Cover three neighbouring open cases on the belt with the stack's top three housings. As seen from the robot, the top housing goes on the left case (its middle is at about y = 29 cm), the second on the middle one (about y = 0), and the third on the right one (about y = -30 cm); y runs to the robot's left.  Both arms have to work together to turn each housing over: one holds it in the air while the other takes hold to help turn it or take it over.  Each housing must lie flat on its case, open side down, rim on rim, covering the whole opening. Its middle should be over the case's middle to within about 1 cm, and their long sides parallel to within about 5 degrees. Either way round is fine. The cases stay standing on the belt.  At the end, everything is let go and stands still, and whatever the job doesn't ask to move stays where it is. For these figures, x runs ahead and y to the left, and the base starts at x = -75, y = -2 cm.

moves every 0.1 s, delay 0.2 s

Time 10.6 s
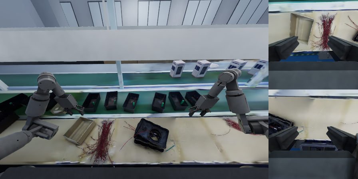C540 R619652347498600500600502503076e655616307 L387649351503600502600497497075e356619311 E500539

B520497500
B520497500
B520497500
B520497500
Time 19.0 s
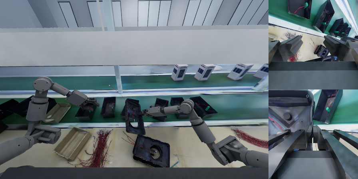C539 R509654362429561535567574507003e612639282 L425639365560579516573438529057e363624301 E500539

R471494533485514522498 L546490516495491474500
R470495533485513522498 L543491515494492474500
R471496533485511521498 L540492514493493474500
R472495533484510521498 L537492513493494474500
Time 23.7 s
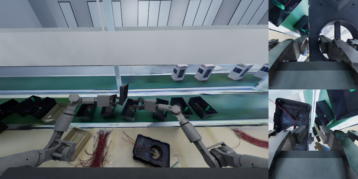C539 R499650380415533540516590460039e605639279 L469642387589534530517413547031e384636290 E500539

R524511472518487477500 L452516520511498524490
R523513471517485477500 L452517520510499525490
R523513471517484477500 L453518520509500526490
R524514471516482478500 L454518520509501527490
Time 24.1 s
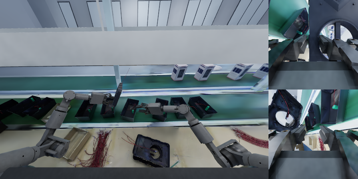C539 R509654367422551535552585493039e619639281 L448649395572557539547418534031e374632294 E500539

R523514471515481479500 L454518519508502527490
R523514471515481479500 L457520517506504527490
R522515470514480479500 L459521518505504528490
R521516471512478480500 L462523516504504529490
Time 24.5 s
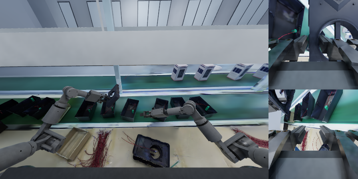C539 R518660354432567529573561530039e630635287 L429658403545577545577441523031e367626301 E500539

R521515472512477481500 L464523515503505529490
R519515474511476481500 L468526514501506528490
R518516475510475481500 L470529513500505527490
R516515476509474483500 L476532510499503518490
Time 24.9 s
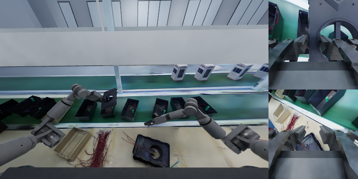C539 R527668341446581521570529565039e636631296 L413669409512588546597479514031e367621308 E500539

R515516477507474484500 L481534508499502510490
R513516481505478486500e492494515 L489530505500501505490
R511516482504480488500e491497510 L495524503
R506517484503486492500 L498517501
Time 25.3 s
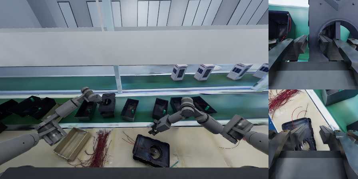C539 R534674331460591514544506590039e635627304 L404683413496589545599499510031e369619311 E500539

R504518487501492495500 L499510500
R502514493500496498500 L500504500
R500510498
R500505499
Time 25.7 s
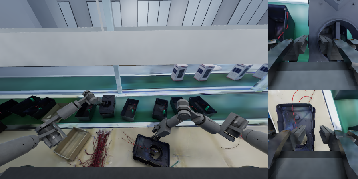C539 R536681326467594510530500595039e634626306 L404688413496589545600499510031e369620309 E500539

hold
hold
hold
L501503502
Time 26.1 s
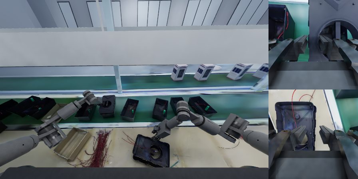C539 R536683326467594510530500595039e634627305 L404688413496589545599499510031e370621310 E500539

L502506503
L503508503
L503510503
L502507502500499500490
L500504501
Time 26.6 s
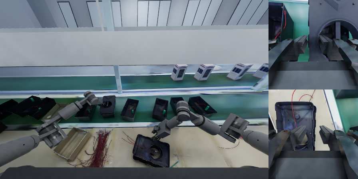C539 R536683326467594510530500595039e634627305 L405692414496589545599499510031e371621310 E500539

hold
hold
hold
hold
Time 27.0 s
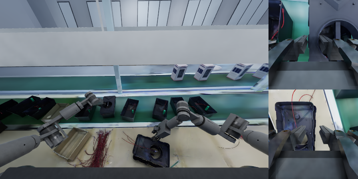C539 R536683326467594510530500595039e634627305 L405693414496589544599499511031e372621310 E500539

L500501500
L500502501
L500501502
L499501502
hold
L500502500
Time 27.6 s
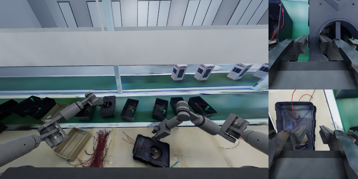C539 R536683326467594510530500595039e634627305 L405693415496589545599499511031e372621310 E500539

L500502501
L500502501
L499502501
L499502501
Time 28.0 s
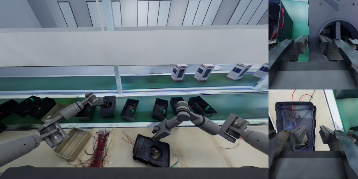C539 R536683326467594510530500595039e634627305 L404694415496589545599499511031e372621310 E500539

L499502501
L500500500
L500500500
hold
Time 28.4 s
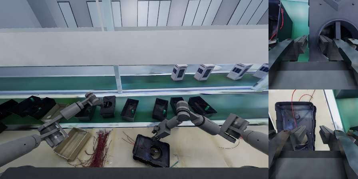C539 R536683326467594510530500595039e634627305 L404694416496589545599499511031e372621310 E500539

hold
R498505501 L500500500500500500520
R497509501 L500500500500500500520
R494517501 L500500500500500500518
R491525503 L500500500500500500506
R491526503500499499500 L500496498
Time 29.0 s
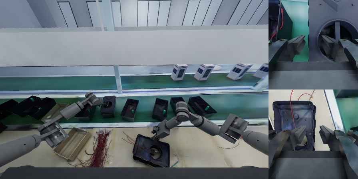C539 R534687327467594511530500595039e633628304 L404694416496589545599499511048e372621310 E500539

R492524502 L500493496
R493519501 L500486493
R494516501 L500480490
R496511501500501500461 L501478489
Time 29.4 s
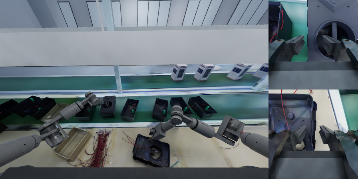C539 R531697328467594510529500596039e631630301 L405691414496589545599499510048e371621310 E500539

R498506500500500500461 L501477489
R499502500500500500474 L500484492
R499500500500500500494 L500490495
L500495497
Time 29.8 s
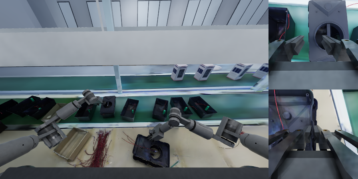C539 R530700328467594510529500596003e630630300 L406682410496589545600499510048e369621309 E500539

hold
hold
hold
R500495500 L500500500500500500511
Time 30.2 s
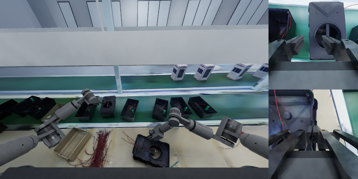C539 R529700328467594510529500596003e630630301 L406681409496589545599500510048e369620309 E500539

R500490500 L499501500500500500511
R500479502 L500500500500500500509
R498468504500501501498
R494459510499508506498
R491454515498515510498
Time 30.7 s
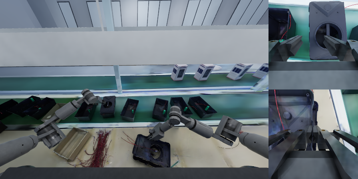C539 R529692328467594510529500596003e629630302 L406681409496589545599500510058e369621309 E500539

R490460518495521514498 L503497498500499498500
R489468519493524517498 L507494496501499496500
R488472521492524518498 L515488491502498491500
R487475523491523518498 L522482486502497487500
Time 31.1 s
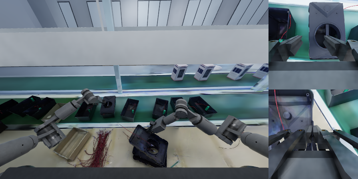C539 R525675336453587516555515582003e631630301 L407680409498589546599497511058e368621308 E500539

R486478525490522519498 L530475481501496483500
R485479526489522520498 L536470478501495479500
R483481528487521520498 L539468476501496477500
R482483529486519520498 L541466475500496476500
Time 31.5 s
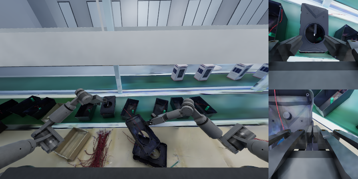C539 R519664347436573523571544555003e631634292 L420669402518585549594471517058e367625301 E500539

R482484531485518521498 L540467476499495475500
R481485532485517521498e476509483 L541468477498496475500
R480486533484516521498e472507488 L541469477496497474500
R479486534483514522498 L541469477495498473500
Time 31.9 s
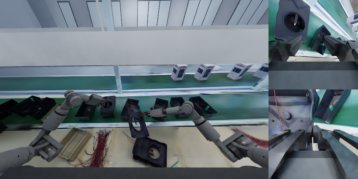C539 R511657361423557528563574522003e625637285 L438654391545574550575439523058e370632292 E500539

R479487535483513522498 L541470479494498472500
R479488536482512522498 L541472480492499472500
R479488536482510522498 L539475483491500472500
R480489536482509522498 L537477486490501472500
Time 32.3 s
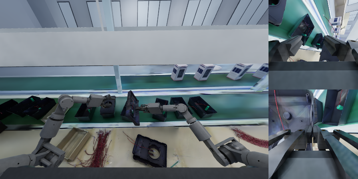C539 R502653375413538532536592489003e612638283 L456641382571554546543416532058e377637283 E500539

R481489531484507519498 L533483489490502475500
R483490527486505517498 L530486492492503479500
R487493522489503513498 L527491497494502487500
R490495518491502510498 L526494500497501493500
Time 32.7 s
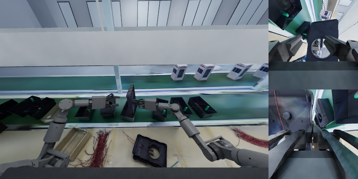C539 R494649389408520535506593463003e601636288 L470633377588529537511411543058e385640277 E500539

R493495512494501507498 L518498501499501497500e501499503
R495496507497501505498 L510500502e493498504
R498498503 L504501501
hold
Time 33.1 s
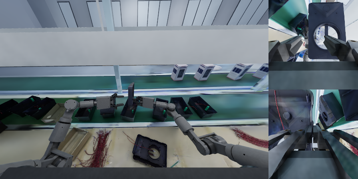C539 R491647395407513535495589454003e595634292 L478632378590524536506411546058e388640277 E500539

hold
hold
L504501501
L506504502
L513506503499500499500
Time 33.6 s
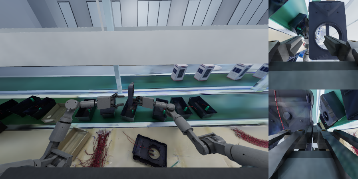C539 R491648395407513535495588454003e595634292 L478632378590524536506411546058e388640278 E500539

L519508505
L520507506e500497509
L520505507500501500500e496496511
L515504506
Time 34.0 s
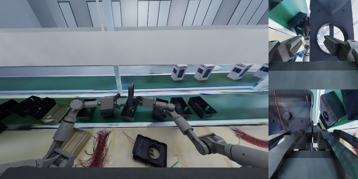C539 R491648395407513535495588454003e595634292 L486635380590524536505412547058e391640279 E500539

L512502505
L508502503500500500460
L505500502500500500460e493498504
L502500501500500500460e491498503
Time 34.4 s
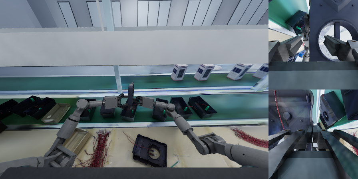C539 R491647395407513535495588454003e595634292 L491637382591524535505412548048e391639282 E500539

L499501501500500500470
L500500500500500500470
L500500500500500500470
hold
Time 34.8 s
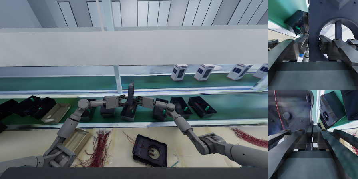C539 R491647395407513536494588454003e595634292 L492637382591524535505412547031e390638283 E500539

R500500500500500500538
R501500500500500499538
R505499498500500500531
R509499497500500500511
R519498493 L499501502502500502490e489498504
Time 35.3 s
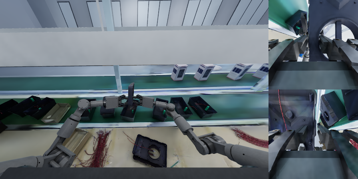C539 R491646395407512536494589454039e596634291 L492637382591524535505412548031e389638283 E500539

R529497489 L497503504503499504490e487497506
R540498484497501501500 L493507508506499510490
R548497481495502503500 L491511512510500515490
R552498481494504505500 L487515517513501521490
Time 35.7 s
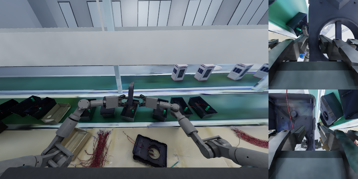C539 R503644391407512536493588453040e603637286 L490639384588529537511411544031e386637286 E500539

R553498481492505506500 L485518520515502525490
R553500479491504505500 L485519522515504528490
R553499479493504505500 L484519521514505529490
R554499479493504505500 L485519520513506528490
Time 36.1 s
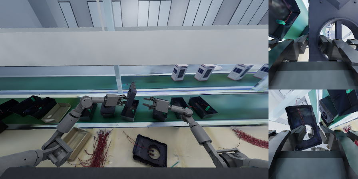C539 R525643383409508540483581444040e615640273 L484647391575552542546414524031e384633295 E500539

R553500478492504506500 L485521520512507529490
R552499479493504506500 L486523519510509529490
R551499480494503505500 L487523518508510529490
R546499482495502504500 L488523517507510528490
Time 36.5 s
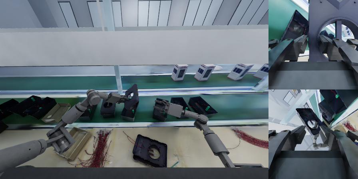C539 R548642374411504545472573437040e625641261 L478657399552572545580440503031e386624309 E500539

R540500484495502504500e512496481 L489525514506511528490
R531500488496502503500e507497485 L490529513503512528490
R524499490497502502500 L492530512501512527490
R516500493497501502500 L493533509501508518490
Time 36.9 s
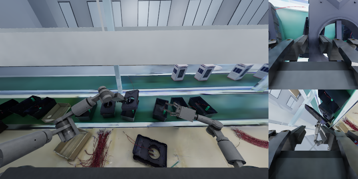C539 R566641368412502548465567434040e632639252 L472669406525586545597480484031e393615320 E500539

R509500495 L494536508500505510490
R504500498 L498532504500502504490
L499527502
L499518500
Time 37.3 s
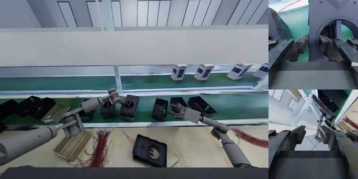C539 R570640366412501548464565433040e634639250 L470683409512589543597499475031e401611323 E500539

L499510500
L500504500
hold
hold
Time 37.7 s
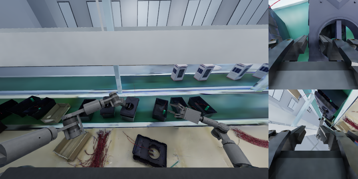C539 R571641366412501548464565433040e634639250 L469689409512589543597499475031e402613321 E500539

hold
L500503500
L500506499
L499508499
L499510499500499500490
L500507499
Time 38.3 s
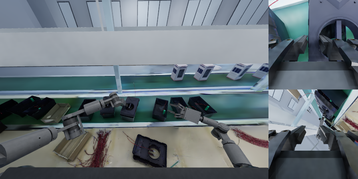C539 R571641366412501548464565433040e634639250 L470690409513589544597499475031e402613321 E500539

L500504500
hold
hold
hold
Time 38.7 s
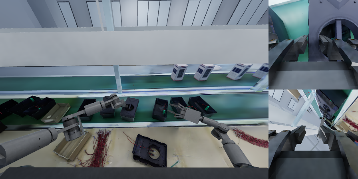C539 R571641366412501548464565433040e634639250 L469693409512589543597499475031e403614320 E500539

hold
L500501500
L499502501
L499502501
hold
L500501501
L500502501
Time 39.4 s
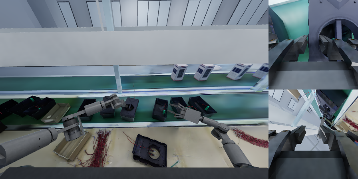C539 R571641366412501548464565433040e634639250 L469694409512589544597499476031e403614320 E500539

L500502501
L500502501
L500502501
L500502501
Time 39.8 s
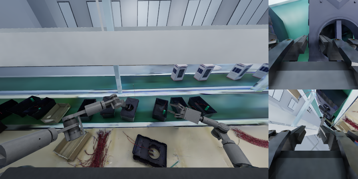C539 R571641366412501548464565433040e634639250 L469695410512589544597499476031e403614320 E500539

L500502501
L500502501
L500502501
L499503501
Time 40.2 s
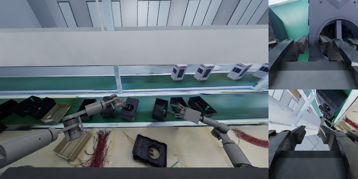C539 R571641366412501548464565433040e634639250 L469695410512589544597499475031e403614320 E500539

L500500500
L500500500
hold
hold
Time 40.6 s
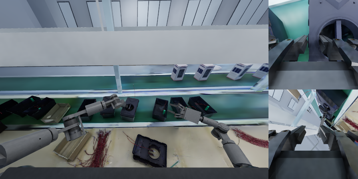C539 R571641366412501548464565433040e634639250 L469695411512589544597499475031e404614320 E500539

L500500499500500500520
L500500500500500500520
L499500500500500500518
L500500500500500500506
L499496498
L498491496
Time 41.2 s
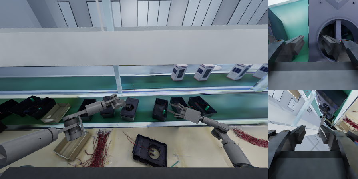C539 R571641366412501548464565433040e634639250 L469695411512589544597499475048e403614320 E500539

L499481489
L497471484
L505469470499506501500
L513470459497512502500
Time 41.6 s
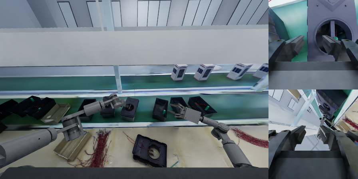C539 R571641366412501548464565433040e634639250 L470687406513589544597499475048e401614320 E500539

L518480457496521503500
L522488458495528504500
L524493458495529503491
L527496459496529501491
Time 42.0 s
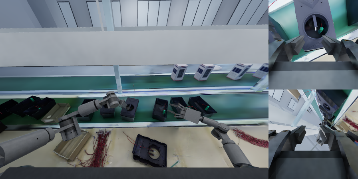C539 R571641366412501548464565433040e634639250 L477679388520592533585501447048e397614321 E500539

L529500458497529500494
L529502458497529499500
L530505458498528498500
L532507459499528497500
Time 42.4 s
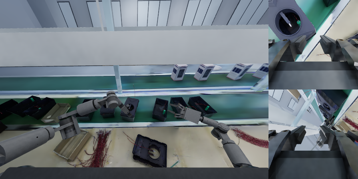C539 R571641366412501548464565433040e634639250 L489678370531594517552498415038e397612322 E500539

L531509460499529496500
L531510460499529495500
L530511464501528494500
L530513466501528492500
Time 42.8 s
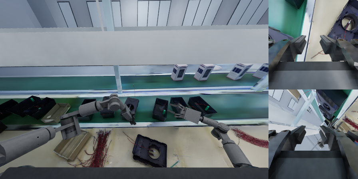C539 R571641366412501548464565433040e634639250 L503682352540592500509496400038e400612322 E500539

L527514469500523493500
L525514473501518494500
L521515480501511496500
L517516485500505498500
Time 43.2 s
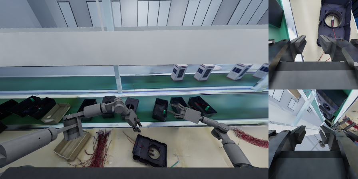C539 R571641366412501548464565433040e634639250 L515688340547588487472501404038e405613320 E500539

L511511490
L506507495
L503504498
hold
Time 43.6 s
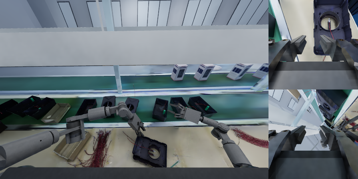C539 R571641366412501548464565433040e634639250 L520693335547587484468501405038e409614318 E500539

hold
hold
L503503499
L506506498
L510513495
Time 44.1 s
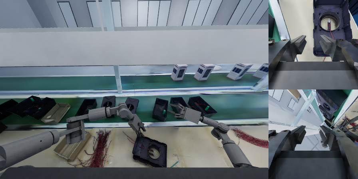C539 R571641366412501548464565433040e634639250 L521694335548587484467501405038e411615317 E500539

L514520494
L514522494
L512522495
L510518496e512496499
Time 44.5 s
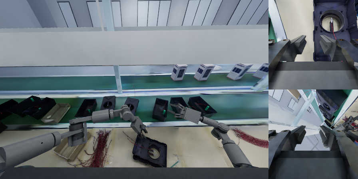C539 R571641366412501548464565433040e634639250 L526702333547587485467501405038e416615315 E500539

L508513497e509495501
L504509499501499500461
L503505499500499500461
L502502499500500500474
